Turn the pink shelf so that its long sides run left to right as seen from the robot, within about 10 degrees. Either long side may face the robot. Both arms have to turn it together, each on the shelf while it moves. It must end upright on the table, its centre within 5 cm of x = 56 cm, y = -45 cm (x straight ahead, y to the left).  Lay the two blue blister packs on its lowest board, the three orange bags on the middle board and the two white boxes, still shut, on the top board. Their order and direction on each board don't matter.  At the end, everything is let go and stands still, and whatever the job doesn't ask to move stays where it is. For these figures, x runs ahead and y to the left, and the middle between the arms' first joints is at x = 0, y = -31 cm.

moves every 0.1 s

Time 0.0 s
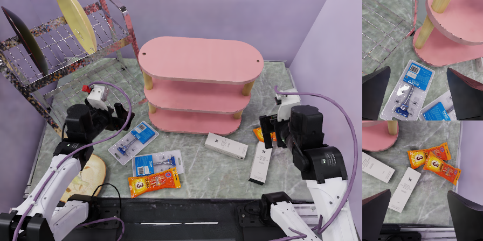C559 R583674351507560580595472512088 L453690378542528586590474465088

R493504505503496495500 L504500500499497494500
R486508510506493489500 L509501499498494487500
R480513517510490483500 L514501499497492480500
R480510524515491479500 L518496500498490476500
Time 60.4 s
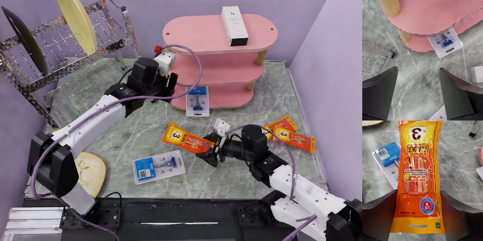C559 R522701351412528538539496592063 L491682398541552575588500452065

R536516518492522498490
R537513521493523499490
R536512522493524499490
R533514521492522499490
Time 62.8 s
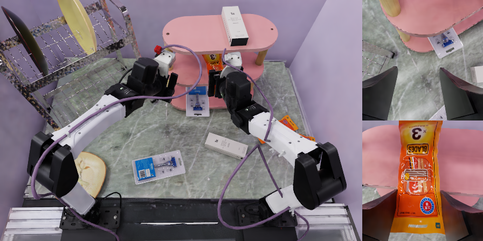C559 R538681408483526595598500518063 L491682398541552575588500452065

R507512522499507499490
R509509521501507499490
R510507522501507500490
R509506519501507500490
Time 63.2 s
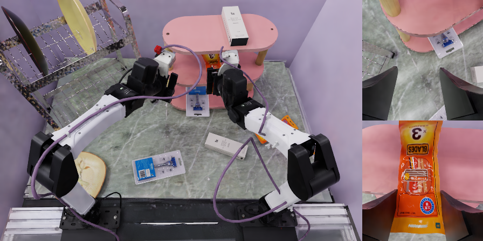C559 R537683412484528595599500516063 L491682398541552575588500452065

R508507516501506499490
R508507514501505500490
R508509514501505500490
R508509513501505499490
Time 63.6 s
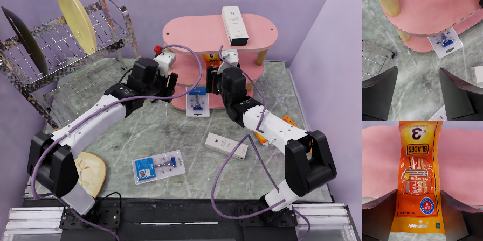C559 R538684414485527595599500516063 L491682398541552575588500452065

R508509512501505499490
R507509511501505499490
R508507510501505500490
R508507509501505499490
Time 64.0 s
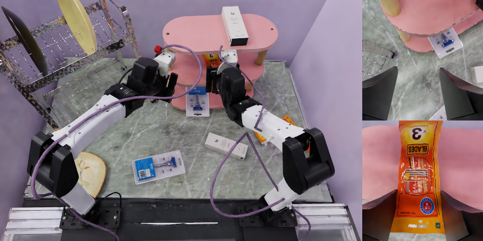C559 R537685415485527595599500515063 L491682398541552575588500452065

R509507508501505499490
R509507508500505499490
R509508507500505499490
R509509507499505499490
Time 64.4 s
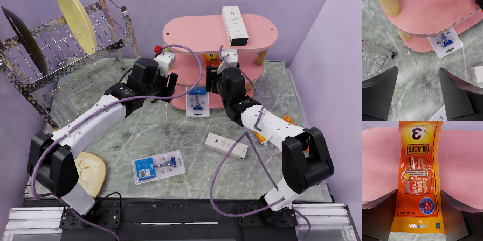C559 R537685416485526595599500515063 L491682398541552575588500452065

R508507506500504499490
R506504504500504499490
R505500502501503499490
R503500501
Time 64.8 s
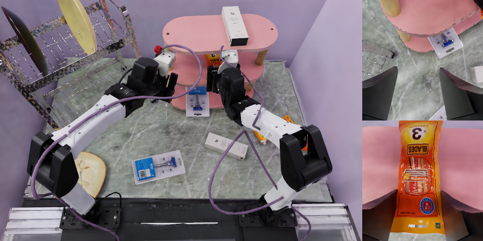C559 R539687417488526596599500512063 L491682398541552575588500452065

hold
hold
hold
hold
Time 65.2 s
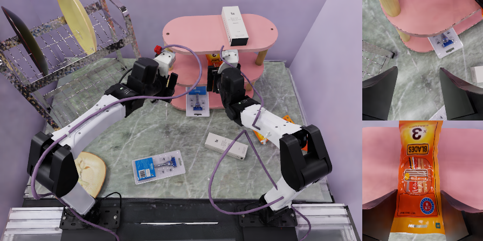C559 R540687417490526596599499511063 L491682398541552575588500452065

hold
R499500499500499500525
R499500499500500500525
R499499499500500500524 L509506496502507499514
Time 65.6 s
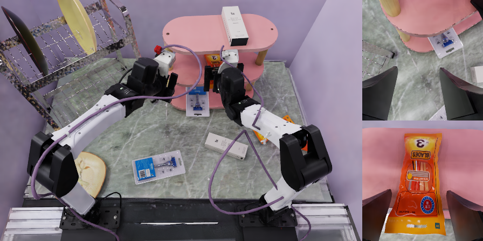C559 R540687417490526596599499511086 L491682398541551575588500452067

R499499499 L517512492503513498514
R499495499 L526518487504521497510
R499490499 L534519484505526496500
R501486485 L539517483506529495500
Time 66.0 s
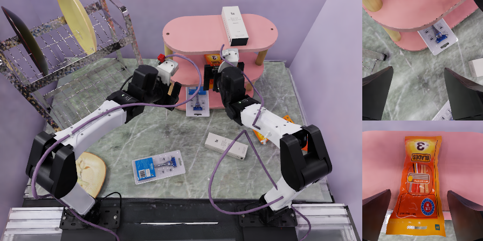C559 R539685418489525596599500511087 L495688395551550570581499441079

R503485470 L541515482507530494500
R504489467 L534509487506524495500
R507495458498498499500 L531510488505522495500
R508507453496496499500 L530513489504521496500
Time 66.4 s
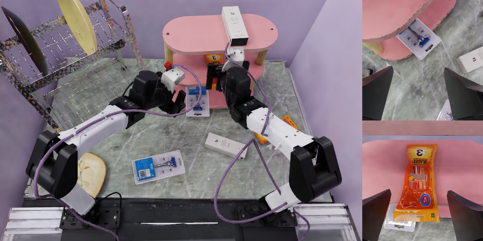C559 R541677411490521597599501511087 L503689391567543561567500426079

R510521447493495498500 L530520487503522497500
R517524450493488497500 L534529484502525497500
R522523455494481498500 L536533481501528497500
R517522468494482498500 L530528484501523497500
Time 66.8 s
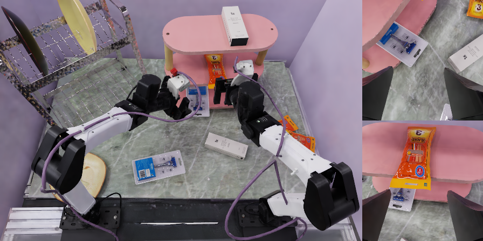C559 R546679399483522596599500517087 L509693389577539550555500416079

R521526470493480497500 L531527482501524496500
R514529468492475497500 L533525480502526495500
R507531470491477497500 L528521483501522496500
R511529466492477498500 L530527480500524496500
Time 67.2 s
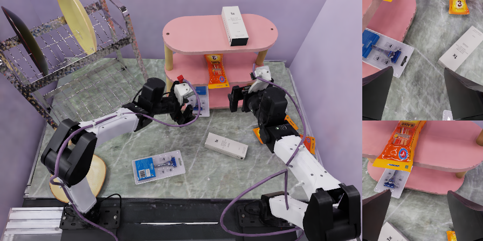C559 R558681394472524593596499529087 L517699385587535534537500407079

R507528462493474499500 L531527479500526495500
R503529465493477499500 L526522482500522496500
R508529462493478499500 L528524480500524495500
R504528459494474500500 L531520480501526494500
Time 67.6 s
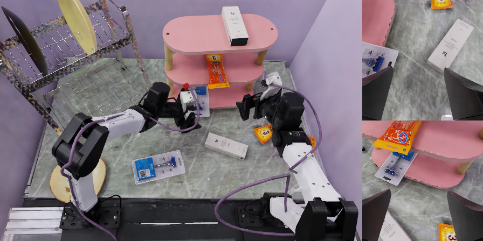C559 R564683389461526588591498541087 L521706381592534521523497403079

R509532453494471501500 L536519479502529492500
R514532451494472502500 L538520478501531492500
R500528458495474503500 L529515481501525493500
R491525460495474504500 L525512481501524493500
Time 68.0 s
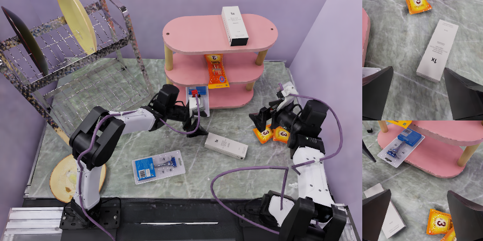C559 R574687380447527580582495556087 L531713377596528498499497400079

R488523464495476505500 L523511482500522493500
R492523466494479505500 L523512483500522493500
R493518473494485506500 L518513484499518495500
R488509479496488506500 L514514484498516496500
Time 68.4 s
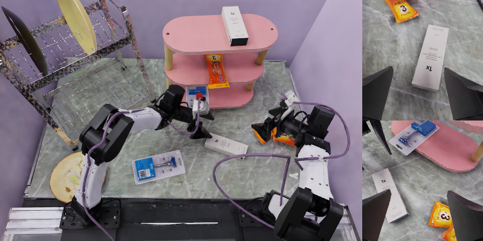C559 R575693374437529572574497567087 L536715374596523485484499401079

R486502484498490506500 L513511485498515497500
R487500487498492505500 L513509488498514497500
R489500488497494506500 L512511487498513497500
R490500489497495506500 L510515486496513499500
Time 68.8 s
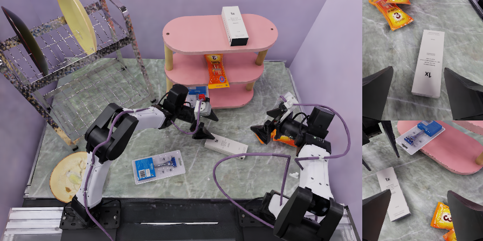C559 R573693372433528569571497570087 L539715373595520477476501403079

R491500491496496506500 L509517486496512499500
R494500493497497504500 L509516487496512499500
R496500496498498502500 L506515487495511500500
R499500498 L504513488495509500500
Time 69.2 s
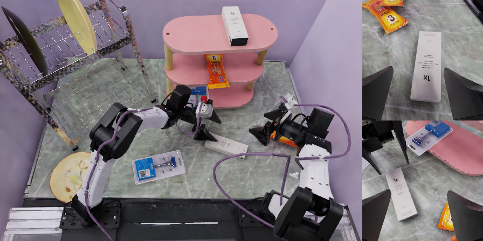C559 R571693370430527566569502573087 L541717372594518472471502404079

L503512489495507501500
L501512490495506501500
R501500502 L501512490495506502500
R501500502 L501512490495506502500
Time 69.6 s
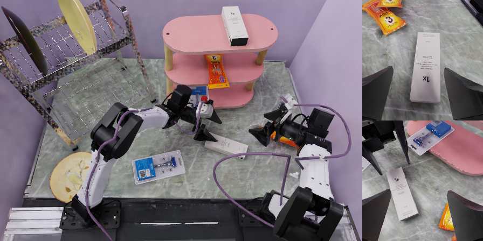C559 R571693370429527565568503573087 L541717371594518469469501405079

L501511492496505502500
L500508493497503501500
L500503496
hold
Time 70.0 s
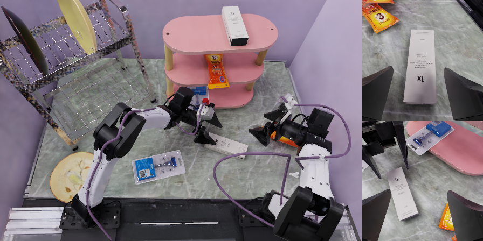C559 R571693370429527565568503573087 L542720369592518465465498406079

hold
hold
hold
L500514499
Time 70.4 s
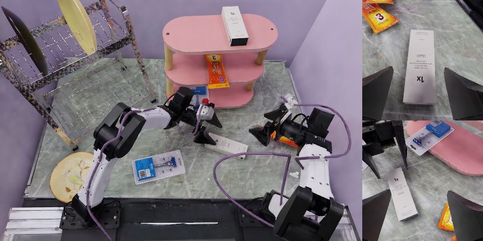C559 R572693370429527565568502573087 L542720369592518465465498406079

L501528497
L501537497
L499543495
L498537496
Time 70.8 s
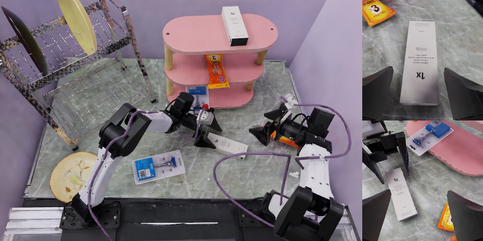C559 R572693370430527566568502573087 L542729368592517465464498407079

L498526498
L498516500
L498513499
L497511499
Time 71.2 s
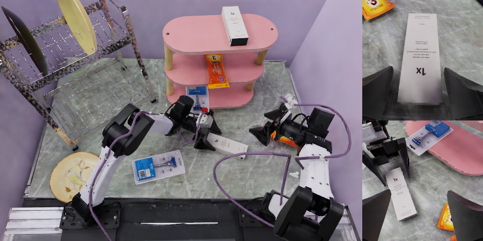C559 R572693370430527566569502573087 L543732369592517465464500407079

L497511498
L497510498498499502460
L497509498498499502460
L497509498498499502460
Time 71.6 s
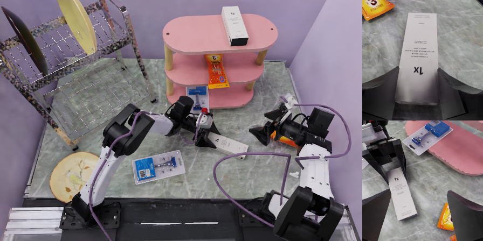C559 R572693370430528566569502573087 L543732369592517465464500407055

L496509498498499502460
L496508498498499502460
L497508498498499502460
L497494498498499502490
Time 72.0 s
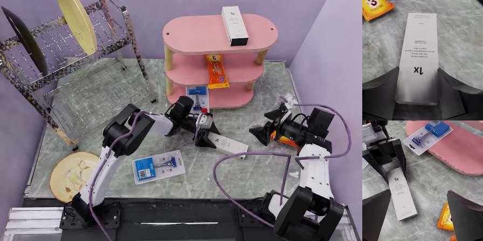C559 R572693370430528566569502572087 L543732369592516465464501407055

L497481498498499502490
L497462498498499503490
L497444498498499503490
L498445500
